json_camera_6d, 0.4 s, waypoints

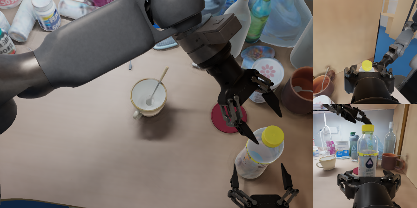R 228 134 877, -1 -81 58, 100 -1 0, 103. L 214 46 746, 61 74 28, -68 67 -30, 74. Camera 941, 0 -40 -91
{"right": {"position": [0.228, 0.134, 0.877], "rotation": [-0.003, -0.584, -0.812, 1.000, -0.009, 0.004], "gripper": 0.103}, "left": {"position": [0.214, 0.046, 0.746], "rotation": [0.413, 0.010, -0.911, -0.676, 0.673, -0.300], "gripper": 0.074}}

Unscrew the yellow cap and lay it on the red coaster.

{"right": {"position": [0.228, 0.109, 0.895], "rotation": [0.003, -0.585, -0.811, 1.000, -0.006, 0.008], "gripper": 0.103}, "left": {"position": [0.227, 0.060, 0.753], "rotation": [0.399, 0.026, -0.917, -0.706, 0.647, -0.289], "gripper": 0.074}}
